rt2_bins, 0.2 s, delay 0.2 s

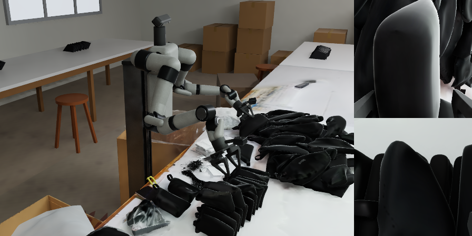R 468 -491 175, 53 -26 -81, -34 -94 7, 89. L 487 291 109, 74 -49 -46, 10 -59 80, 58. Base. Camera 587 -1801 861, -24 91 -34, 97 25 0

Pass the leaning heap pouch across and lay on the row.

0 125 129 127 130 125 129 1 128 128 128 128 128 128 86 128 128 128
